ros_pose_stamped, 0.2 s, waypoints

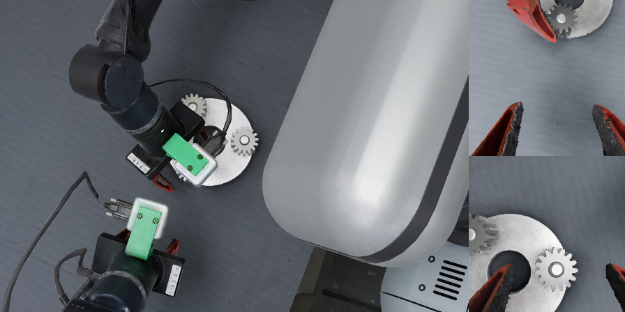R 301 14 64, -43 16 -89, 36 93 0, 68. L 303 131 110, 4 -47 -88, -100 -7 0, 51. Camera 189 119 960, 6 -16 -99, -93 -36 0
right_pose: {position: {x: 0.3013, y: 0.0140, z: 0.0639}, orientation: {x: -0.177, y: -0.955, z: -0.042, w: 0.235}}
right_gripper: {position: 0.0682}
left_pose: {position: {x: 0.3029, y: 0.1309, z: 0.1097}, orientation: {x: 0.710, y: -0.661, z: 0.178, w: 0.164}}
left_gripper: {position: 0.0513}

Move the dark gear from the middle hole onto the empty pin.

right_pose: {position: {x: 0.3042, y: -0.0206, z: 0.0873}, orientation: {x: -0.177, y: -0.955, z: -0.042, w: 0.232}}
right_gripper: {position: 0.0696}
left_pose: {position: {x: 0.3030, y: 0.1309, z: 0.1096}, orientation: {x: 0.711, y: -0.661, z: 0.178, w: 0.164}}
left_gripper: {position: 0.0515}
